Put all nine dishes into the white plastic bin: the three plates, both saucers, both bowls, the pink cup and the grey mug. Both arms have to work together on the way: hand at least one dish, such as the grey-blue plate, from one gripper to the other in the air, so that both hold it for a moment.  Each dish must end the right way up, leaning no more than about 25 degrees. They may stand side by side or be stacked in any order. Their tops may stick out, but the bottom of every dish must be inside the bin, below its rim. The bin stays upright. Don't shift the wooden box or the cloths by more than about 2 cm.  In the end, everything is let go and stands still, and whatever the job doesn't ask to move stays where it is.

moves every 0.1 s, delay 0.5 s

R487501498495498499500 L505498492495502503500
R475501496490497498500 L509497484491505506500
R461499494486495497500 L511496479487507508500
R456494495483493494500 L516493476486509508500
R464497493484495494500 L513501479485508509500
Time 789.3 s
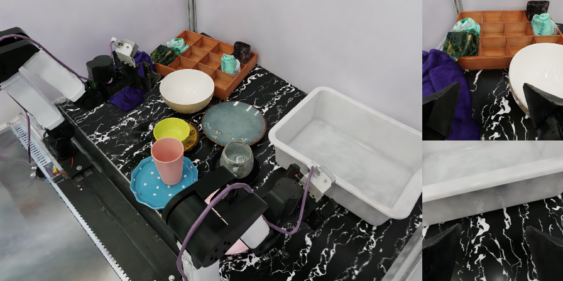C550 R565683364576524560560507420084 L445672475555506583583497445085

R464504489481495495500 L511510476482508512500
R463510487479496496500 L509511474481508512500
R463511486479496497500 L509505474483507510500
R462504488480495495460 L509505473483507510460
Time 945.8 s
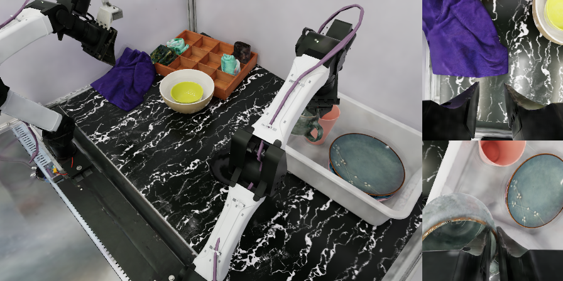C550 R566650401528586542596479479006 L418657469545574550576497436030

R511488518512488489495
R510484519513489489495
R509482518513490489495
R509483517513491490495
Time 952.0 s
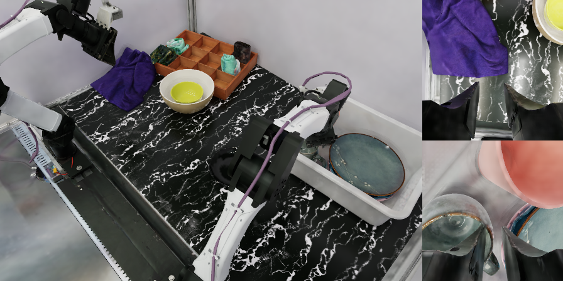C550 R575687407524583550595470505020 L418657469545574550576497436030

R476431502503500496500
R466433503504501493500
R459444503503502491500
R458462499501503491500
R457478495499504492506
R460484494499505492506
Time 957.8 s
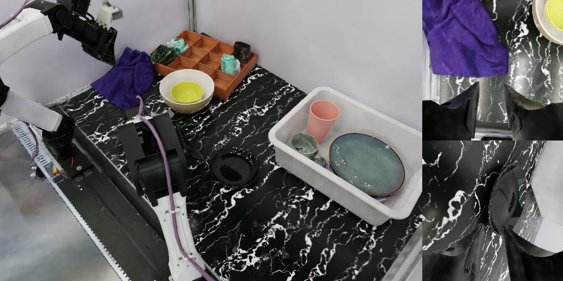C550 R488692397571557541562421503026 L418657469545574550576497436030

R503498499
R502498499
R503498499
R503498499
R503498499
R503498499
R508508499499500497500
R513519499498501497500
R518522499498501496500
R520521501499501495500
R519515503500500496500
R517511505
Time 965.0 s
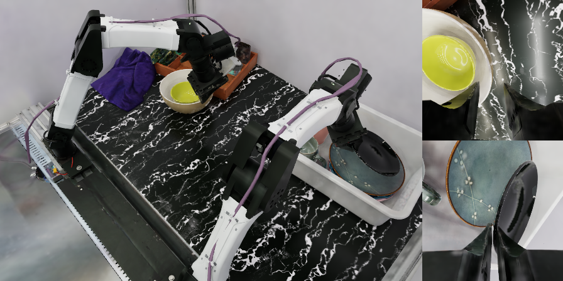C550 R590667387550581530585447502004 L491677447521592532553516417030

R509487516508495500497 L497503501
R509488516507495500497 L498503501
R506486515507495499497 L498503500
R504483515507496498497 L498503500
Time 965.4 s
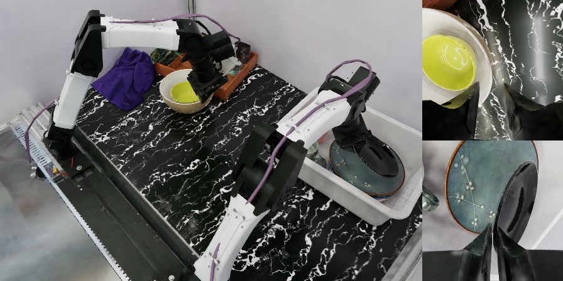C550 R592670388544584531588452504004 L490677447521592533554517417030

R502481514507496498497 L498503500
R502480514508496498497 L498503501
R502479515508496498497 L498503500
R503480515508496497497 L498503500
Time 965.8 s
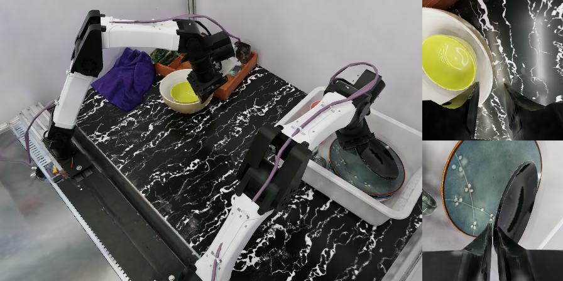C550 R594672388542585532589455504004 L490677448521592533554517417030

R503480514508496497497 L498503500
R503480514508496497497 L498504500
R503480514508496497497 L498504500
R503480514508496497497 L498503500
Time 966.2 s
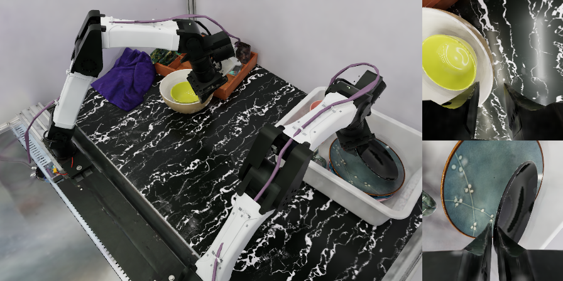C550 R594673388541586531589455505004 L490677448521592533554518417030

R503480514508496497497 L498503500
R503480514508497497497 L499503499
R503480514508497497497 L499503499
R503480514508497497497 L499503500
R503480514508496497497 L499503499
R503480514508496497497 L499502499
R504480514507497497497 L499503500
R504480512507497496497 L499503500
R505480512507497496497 L499503499
R503484511506497497497 L499502499
R503484510506497497497 L499503499
R503484510506498497497 L499502499
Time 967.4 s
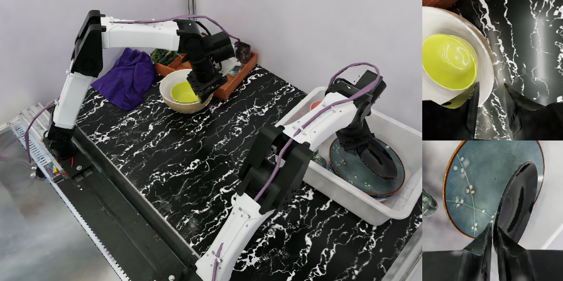C550 R594672389540586532590456505004 L490677448520592533554518418030

R503484510506498497497 L499502499
R503484510506498497497 L499502500
R503484510506498497497 L499503499
R503484510506498497497 L499502499
R503484510506498497497 L499503499
R504485509505498497497 L499502499
R504486507504499497497 L499502499
R503489505503499497497 L499502500
R502492504502499498497 L499502499
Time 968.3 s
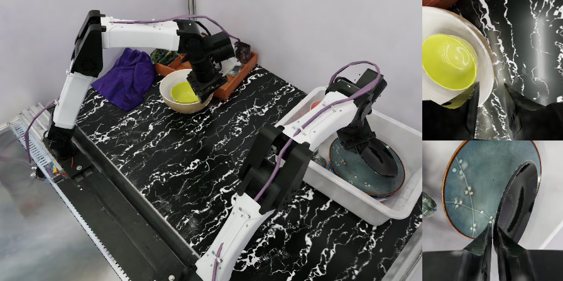C550 R594671389541585534589455505004 L490677448520592534554518418030

R501494503 L499502499
R501494503 L499502500
R504509505502498499497 L499502500
R506523507502497500497 L499502499
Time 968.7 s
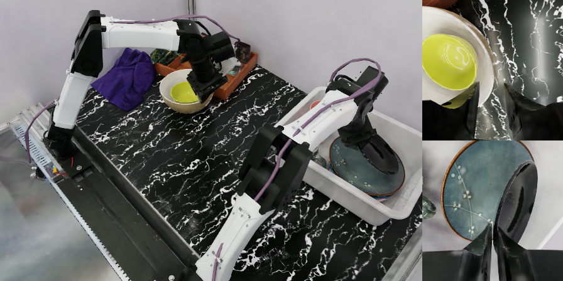C550 R594669391541584537589454505004 L490677448520592534554518418030

R506525507502497500497 L499502499
R496529507502498501497 L499502499
R487527508503499501497 L499502499
R482532507 L498506502501500499500
R479527506503499501497 L498510505501500498500
R484517504503501499497 L498518506
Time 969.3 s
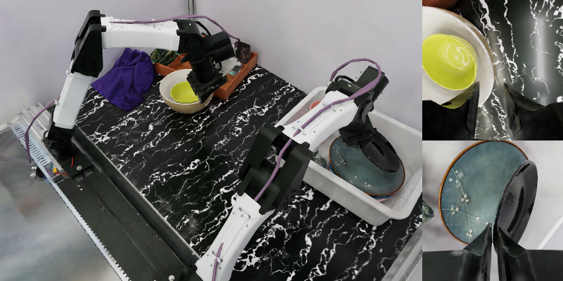C550 R595670392542582539588453505004 L490677448520592534554518418030

R484524501500502501497 L501517508501501496500
R484527500499502503497 L504513508501501494500
R483530499498501505497 L505511507500502494500
R482531497498501507497 L505513507500501496500
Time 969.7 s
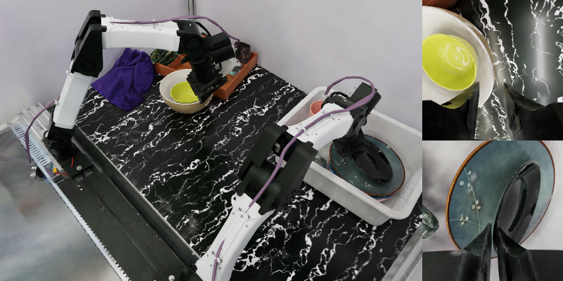C550 R594681392540583538589454506004 L489679448519592534554519418030

R480533496497501508497 L504517507499502498500
R479532494496501509497 L504512505
R479532493496501510497 L502510504
R478531493495501510517 L502505503499502499470
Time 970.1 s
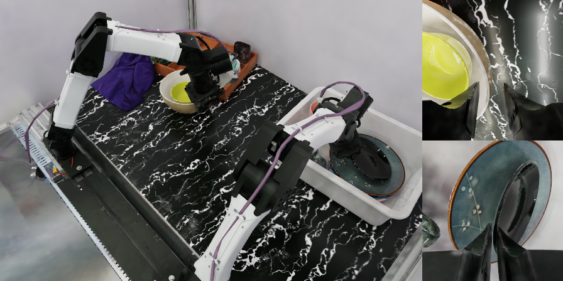C550 R594683393545580540586449504004 L487688447517593533554519418030

R478531493495501511517 L502501503499502499470
R478530493495500511515 L502500502498502499480
R481526494496500509500 L502502498496501499492
R482525495496500508500 L502502497496501499492
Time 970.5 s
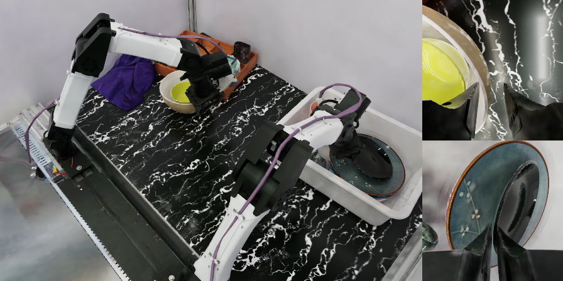C550 R595683394548578541584447503004 L488693448518592533554519418030

R482525495496500508500 L502501496496502499492
R482524495496500508500 L502501496496502499492
R480517494496500508500 L502487501499501498492
R476510493495500509500 L501473506503501497492
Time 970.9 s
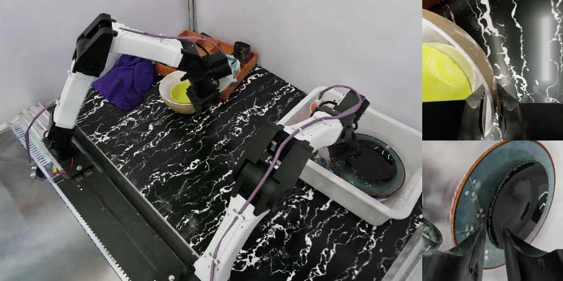C550 R593685393546579541586448503020 L487693451517592536554522419009

R474505492495500509500 L501462509505500496492
R466492496496499511500 L503447504508504494492
R459476501499498512500 L504431500511507493492
R450459505503497515500 L503420485509514492493
R457463505503498513500 L504421487510513491493
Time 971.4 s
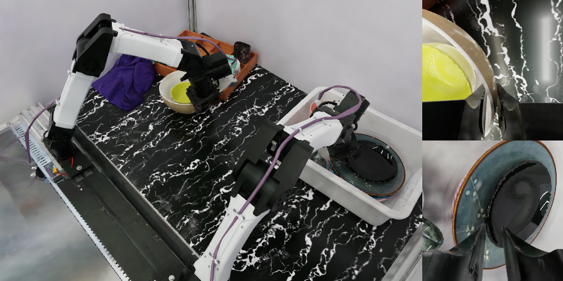C550 R593685393546579540586449503020 L487693451517592536554522419009

R465477501502499511500 L507425494510511490493
R460481498501499514500 L506422489509515489493
R451484497500498518513 L503421483509520491493
R454486497499498517513 L501426486509518492493
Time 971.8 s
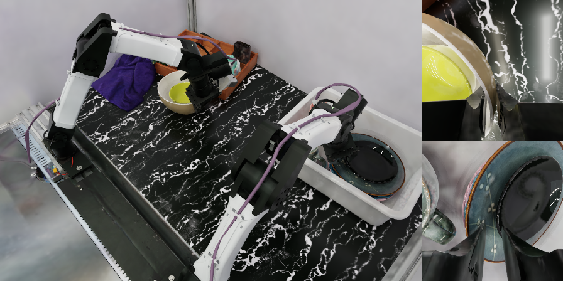C550 R588684392541583538589454505020 L486692449516592535552522418009

R450475500502497517510 L502418477509522490493
R459483498501498514500 L505426488509517489493
R457483496500498515500 L504423485510520489493
R454482496500498515500 L503420480510523488493
